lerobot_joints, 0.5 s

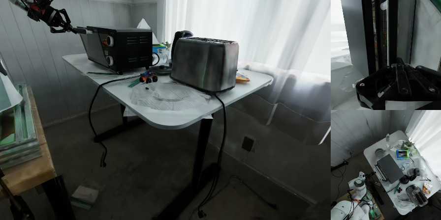R joints 7 -17 51 -156 -86 150 46, 329 336 187, 80 3 -60, -60 -3 -80, 0. Camera 114 -646 243, 57 67 -48, 77 -63 3
{"j1.pos": 6.9, "j2.pos": -17.0, "j3.pos": 51.2, "j4.pos": -156.1, "j5.pos": -86.2, "j6.pos": 150.1, "j7.pos": 45.8, "grip.pos": 0}

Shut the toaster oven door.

{"j1.pos": 3.2, "j2.pos": -14.1, "j3.pos": 48.5, "j4.pos": -151.6, "j5.pos": -87.8, "j6.pos": 152.5, "j7.pos": 40.8, "grip.pos": 0}
